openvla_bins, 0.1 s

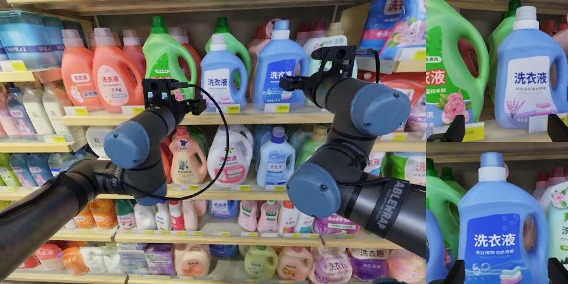R 260 -197 569, -2 -50 87, 100 -5 -1, 87. L -79 -138 589, 26 -50 83, 97 9 -24, 88. Camera 1388, -3 -88 -47

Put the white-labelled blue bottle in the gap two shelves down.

125 113 132 127 128 128 254 140 113 131 132 129 128 255
